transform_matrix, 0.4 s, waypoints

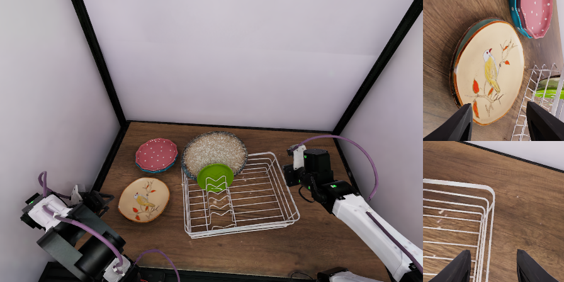R 361 -212 200, 78 13 -61, 26 -96 12, 37. L 212 427 127, 65 -39 -65, 47 -46 75, 44. Camera -130 61 859, 67 2 -74, 6 -100 2
right matrix: 0.570 0.259 0.779 0.361 0.255 -0.958 0.132 -0.212 0.781 0.124 -0.613 0.200; gripper: 0.037
left matrix: 0.596 0.467 0.653 0.212 0.794 -0.464 -0.393 0.427 0.120 0.753 -0.647 0.127; gripper: 0.044

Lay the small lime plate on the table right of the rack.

right matrix: 0.420 0.594 0.686 0.362 0.563 -0.764 0.316 -0.140 0.711 0.254 -0.655 0.204; gripper: 0.036
left matrix: 0.598 0.471 0.649 0.211 0.793 -0.462 -0.396 0.432 0.113 0.751 -0.650 0.129; gripper: 0.045
